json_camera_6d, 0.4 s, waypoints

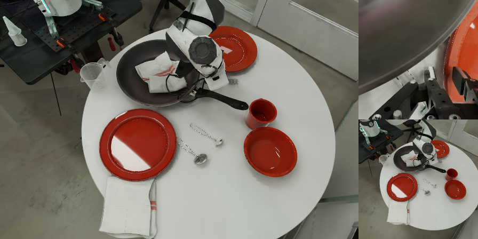R 143 -195 906, 24 -7 97, 38 -91 -16, 30. Camera 741, 1 -46 -89
{"arm": {"position": [0.143, -0.195, 0.906], "rotation": [-0.892, -0.406, 0.197, 0.380, -0.911, -0.157], "gripper": 0.030}}

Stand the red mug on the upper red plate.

{"arm": {"position": [0.138, -0.197, 0.826], "rotation": [-0.871, -0.428, 0.240, 0.410, -0.904, -0.124], "gripper": 0.030}}
